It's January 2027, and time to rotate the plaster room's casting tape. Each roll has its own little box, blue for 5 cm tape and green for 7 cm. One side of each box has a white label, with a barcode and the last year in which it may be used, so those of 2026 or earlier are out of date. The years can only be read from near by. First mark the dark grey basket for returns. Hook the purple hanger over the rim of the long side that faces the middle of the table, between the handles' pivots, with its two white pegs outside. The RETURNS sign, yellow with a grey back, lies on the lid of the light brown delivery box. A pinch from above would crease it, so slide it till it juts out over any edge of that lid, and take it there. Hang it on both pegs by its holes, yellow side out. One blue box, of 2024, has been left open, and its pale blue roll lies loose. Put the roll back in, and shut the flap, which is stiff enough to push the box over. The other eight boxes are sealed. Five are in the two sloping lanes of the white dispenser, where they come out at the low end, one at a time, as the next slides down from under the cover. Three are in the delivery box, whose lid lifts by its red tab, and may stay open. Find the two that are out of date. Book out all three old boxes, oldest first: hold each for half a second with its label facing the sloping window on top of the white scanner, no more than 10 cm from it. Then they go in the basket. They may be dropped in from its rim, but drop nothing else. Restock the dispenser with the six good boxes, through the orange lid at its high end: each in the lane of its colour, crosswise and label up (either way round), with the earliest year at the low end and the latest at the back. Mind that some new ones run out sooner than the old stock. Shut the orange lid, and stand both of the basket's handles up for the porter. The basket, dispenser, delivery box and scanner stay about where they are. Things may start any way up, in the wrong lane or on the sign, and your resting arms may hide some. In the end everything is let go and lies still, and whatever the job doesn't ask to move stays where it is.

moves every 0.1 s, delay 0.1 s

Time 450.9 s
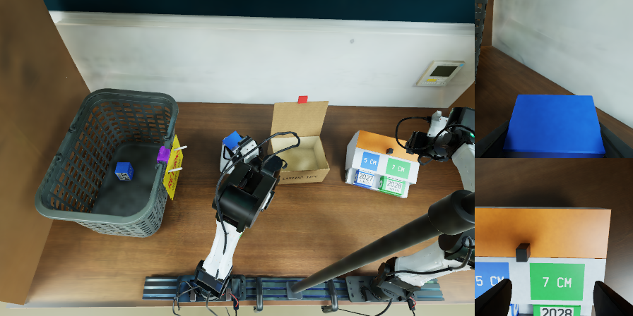C558 R654686378514582555597500474060 L505696386440503580577477559057

L500503499
hold
hold
hold
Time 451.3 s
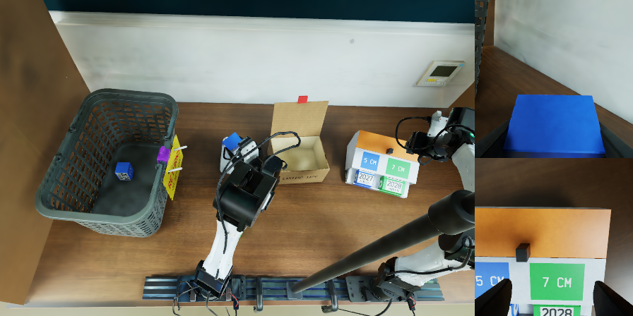C558 R654686378514582555597500474060 L505697386439503579577478560057

hold
L498491501501500498500
L496483501502501497500
L493463502506502493500
L491442503510502488500
L485427505514503484500
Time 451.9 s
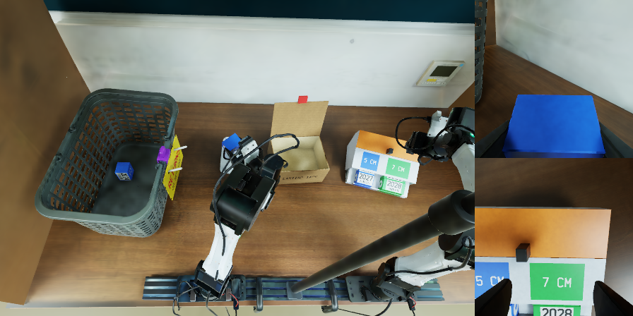C558 R654686378514582555597500474060 L505696385440507579578484561057

L480419507516504480500
L473415510517504478500
L482432510517504481500
L479433510518505480500
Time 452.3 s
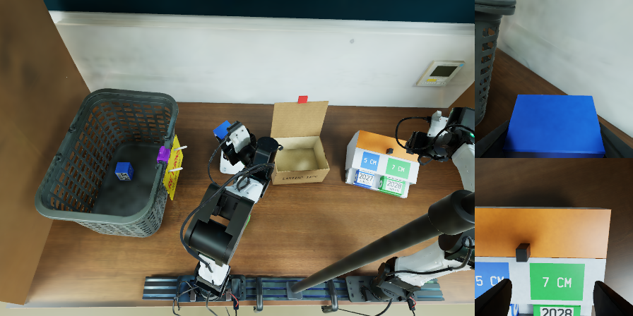C558 R654686378514582555597500474060 L497678385441511580575473560057

L471440510513506481500
L458431509513505478500
L471435508516504481500
L477442507516505483500
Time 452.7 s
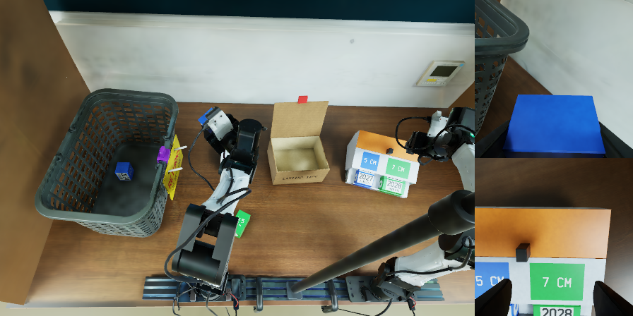C558 R654686378514582555597500474060 L486666387443518580571461559057

L475455506511505485500
L467456505509505485500
L476454504511504487500
L476452503512504487500
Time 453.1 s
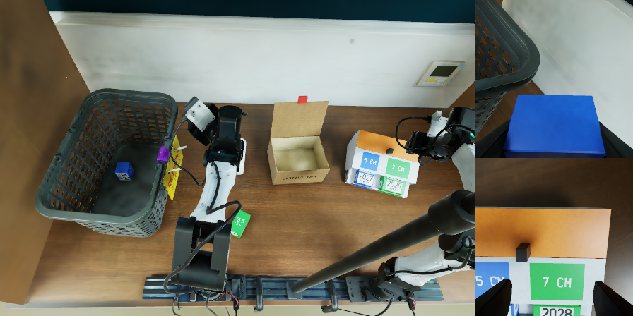C558 R654686378514582555597500474060 L476661389446525580566453559057

L472455502511504486500
L463456501510503485500
L474458502511503488500
L475463503510504489500
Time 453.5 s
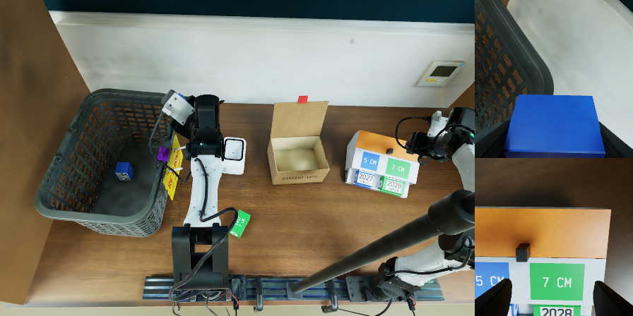C558 R654686378514582555597500474060 L464656389448530580559445559057

L472471503507505488500
L462474502506504487500
L473475503507504489500
L476479503507505489500
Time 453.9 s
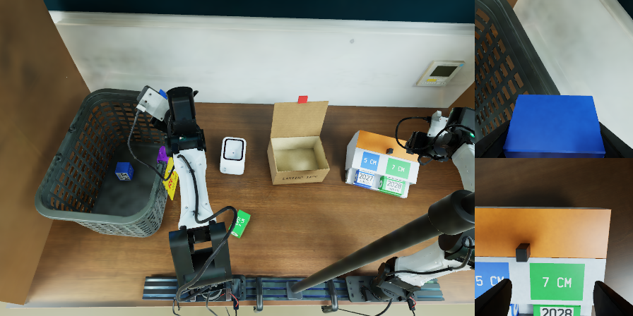C558 R654686378514582555597500474060 L453653389452536580553439559057

L473483502506505488500
L463485500505504487500
L474483501506504490500
L477486500506506490500
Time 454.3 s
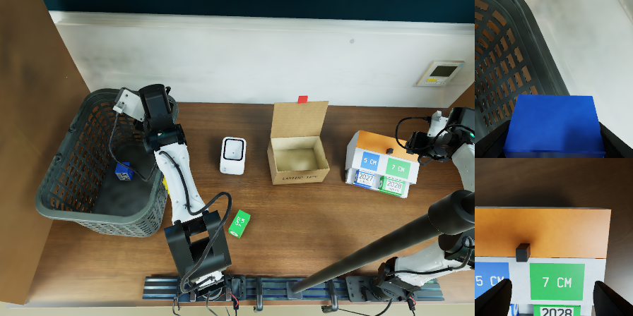C558 R654686378514582555597500474060 L441655388456543579545435561057

L476490498505507489500
L473491496505506490500
L476499495504507490500
L481504495504508490500
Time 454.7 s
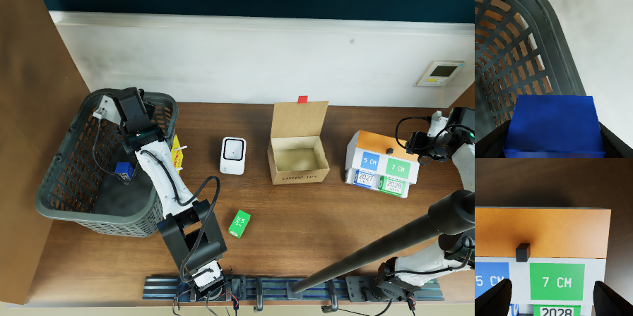C558 R654686378514582555597500474060 L433659387462548579540432561057

L487498498505507493500
L492501498504507494500
L496506498504507496500
L497513498504506497500
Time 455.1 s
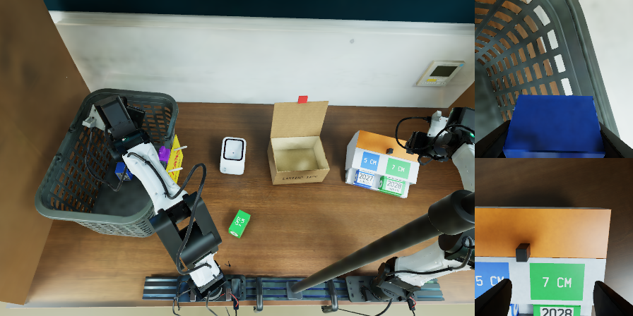C558 R654686378514582555597500474060 L427666385470553580535428561057

L498521498503505498500
L501515499501504498500
L500505499501503499500
L499494499503502501500
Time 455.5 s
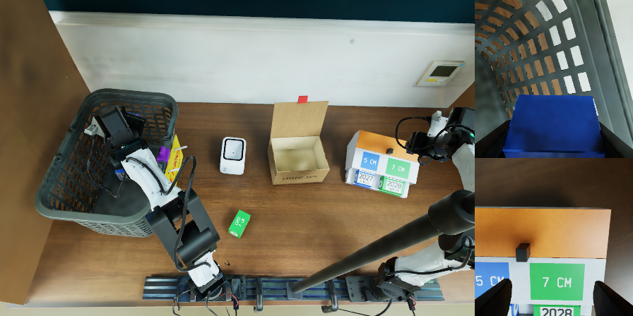C558 R654686378514582555597500474060 L427673385474553581534427559057

L499492499503502501500
L499492499503502500500
L499490499503502500500
L499491499503501501525
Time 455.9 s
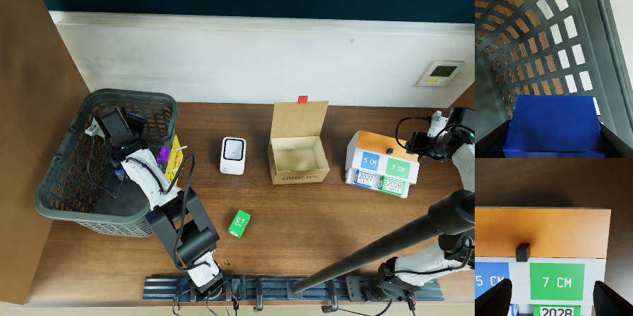C558 R654686378514582555597500474060 L427674385475553581535427559057

L499491500503501501525
L500493499502501501514
L500495498
L500495499
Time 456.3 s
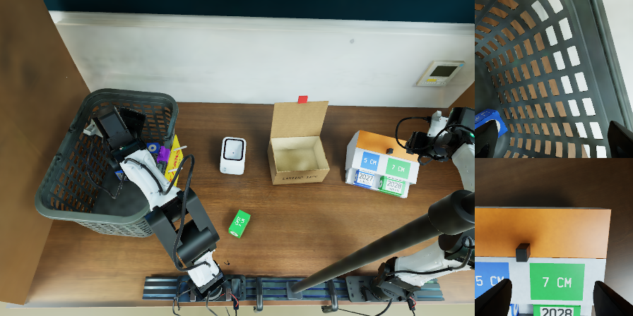C558 R654686378514582555597500474060 L426673385476551582535426557080

L500496499
L501488497
L502480495
L502468492
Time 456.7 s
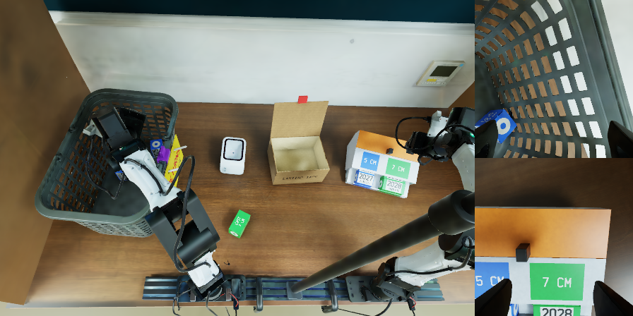C558 R654686378514582555597500474060 L427672384476552582535426557080

L501455492
L500452493503499503500
L501456494503500503500
L500473497
